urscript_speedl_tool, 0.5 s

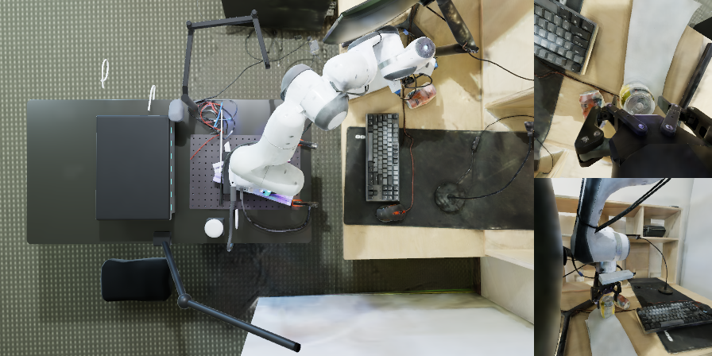R 503 1855 419, 0 100 0, -43 0 90, 88. Camera 1945, 0 100 0, 100 0 0

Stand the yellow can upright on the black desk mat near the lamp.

speedl(in_tool([0.000, -0.001, 0.000, 0.00, 0.00, 0.00]), a=5)
rq_move(0)
